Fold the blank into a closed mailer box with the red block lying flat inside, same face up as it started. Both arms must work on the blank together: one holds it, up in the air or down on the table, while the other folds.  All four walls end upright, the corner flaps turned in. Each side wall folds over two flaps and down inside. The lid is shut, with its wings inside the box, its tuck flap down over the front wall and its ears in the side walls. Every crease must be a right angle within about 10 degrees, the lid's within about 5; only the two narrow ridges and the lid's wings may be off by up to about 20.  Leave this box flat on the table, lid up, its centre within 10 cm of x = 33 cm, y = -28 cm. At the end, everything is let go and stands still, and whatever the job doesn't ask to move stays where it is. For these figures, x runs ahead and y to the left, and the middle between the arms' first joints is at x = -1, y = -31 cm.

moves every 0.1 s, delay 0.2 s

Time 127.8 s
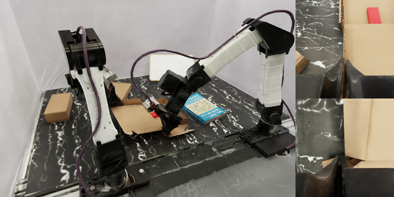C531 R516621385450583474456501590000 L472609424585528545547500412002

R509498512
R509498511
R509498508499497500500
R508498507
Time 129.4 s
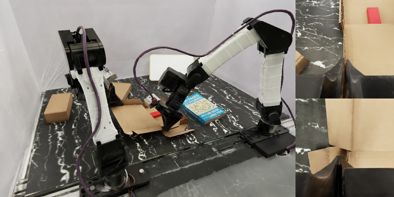C531 R516621390450582472454502589000 L472609424585528545547500412002

R501499501
R502500501
R502502500
R502502500
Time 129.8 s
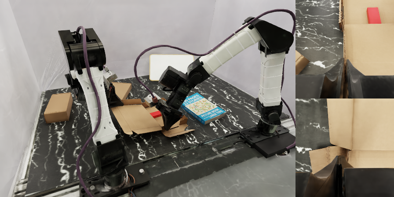C531 R516620390450582472454502589000 L472609424585528545547500412002

R502502499
R502502499
R502502500
R501502500
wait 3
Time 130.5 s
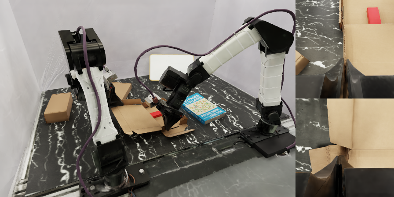C531 R517620391450582472454502589000 L472609424585528545547500412002

hold
R499500501
hold
R499500502
hold
R499500502
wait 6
R498500500
R498500500
R498500500
R498500500
R498500500
R498500500
R498500500
hold
hold
R502500497
R505499494
R514492490498500504514
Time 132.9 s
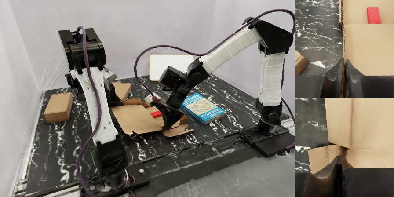C531 R517620391450582472454502589000 L472609424585528545547500412002

R522487487497500507512
R522487489497501507511
R519484489500501511528
R513487491503501513528
R518493490504501512521
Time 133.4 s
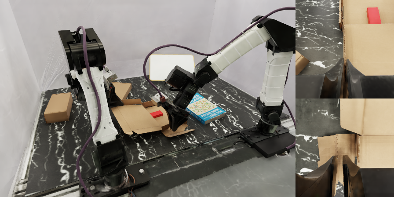C531 R523618390448580471453501588015 L472609424585528545547500412002

R515493491505501511500
R508492494505501511500
R505495496506502510500
R506499496507502509500
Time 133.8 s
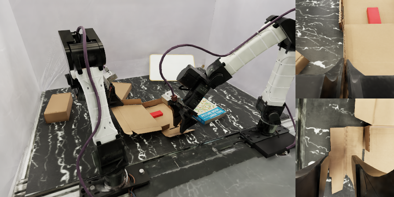C531 R528616387441576472452495588039 L472609424585528545547500412002

R507501496508502509500
R508501496508502509500
R506500498508502509500
R503498500506502508500
